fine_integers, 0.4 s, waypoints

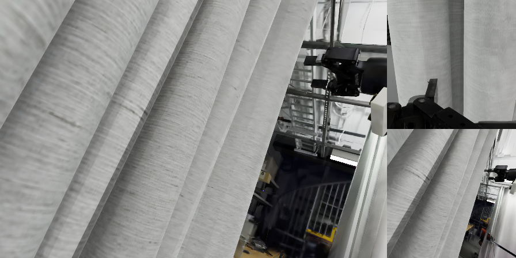R 438 -62 822, 100 1 0, -1 100 0, 88. Camera 231 461 470, 65 -73 20, -74 -54 41
43750,-6207,82179,-106,15732,103,8800

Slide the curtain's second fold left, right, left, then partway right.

44580,-6259,82262,-101,15734,93,8800
